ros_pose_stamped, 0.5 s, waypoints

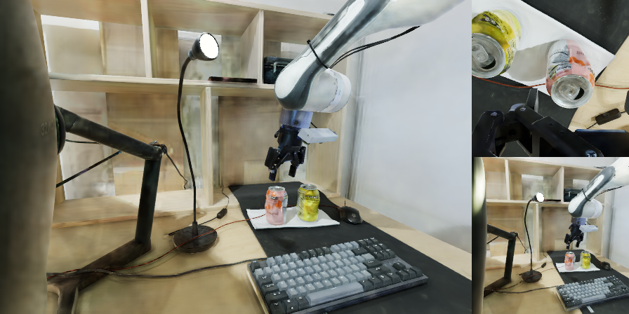R 721 137 166, 17 10 -98, -45 89 1, 88. Camera 123 383 339, 97 -16 -16, -16 -99 0
pose: {position: {x: 0.7214, y: 0.1369, z: 0.1660}, orientation: {x: -0.228, y: 0.969, z: 0.030, w: 0.094}}
gripper: {position: 0.0882}

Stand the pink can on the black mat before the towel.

pose: {position: {x: 0.7328, y: 0.1345, z: 0.1671}, orientation: {x: -0.238, y: 0.966, z: 0.025, w: 0.101}}
